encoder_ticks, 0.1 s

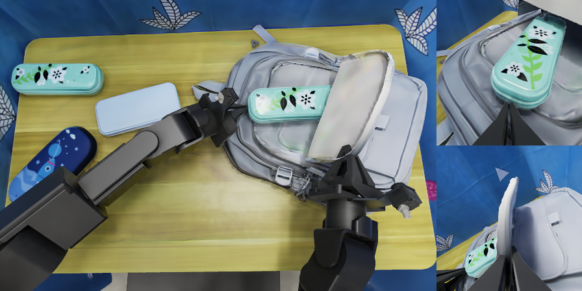R joints 1 6 -4 -118 -24 -23 33, 437 -294 182, 96 -17 -20, -24 -88 -42, 5. L joints 46 -7 -64 59 42 -12 -20, 548 -116 65, 47 -75 -47, -84 -54 2, 3. Camera 354 -90 644, 19 4 -98, 4 -100 -4
2065,2121,2002,704,1774,1782,2426,5,2569,1974,1324,2718,2530,1908,1822,3

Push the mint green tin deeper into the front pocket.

2065,2121,2002,704,1774,1782,2426,0,2588,2035,1313,2654,2517,1916,1834,4
